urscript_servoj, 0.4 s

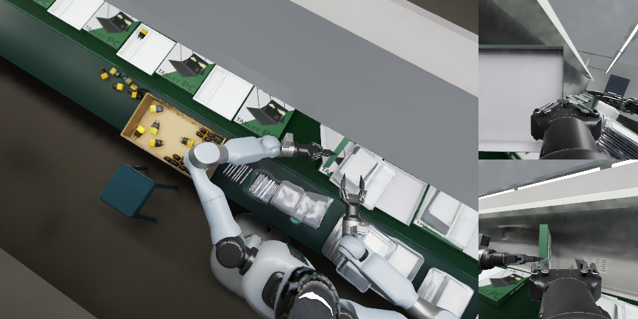R joints -147 -26 90 135 72 18 50, 508 -82 316, 91 41 -7, 41 -91 0, 68. L joints 141 37 -82 -95 -110 -23 33, 568 21 284, 42 -91 0, -86 -40 31, 2. Camera 137 264 1368, 17 10 -98, 53 -85 0
servoj([-2.5643, -0.4458, 1.5757, 2.3626, 1.2645, 0.3073, 0.8699]) # right
rq_move(87) # right
servoj([2.4665, 0.6545, -1.4368, -1.6571, -1.9278, -0.3963, 0.5756]) # left
rq_move(250) # left

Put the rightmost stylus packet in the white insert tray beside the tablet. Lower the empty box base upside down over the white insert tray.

servoj([-2.5475, -0.6466, 1.6661, 2.3091, 1.3239, 0.2938, 0.9877]) # right
rq_move(85) # right
rq_move(255) # left
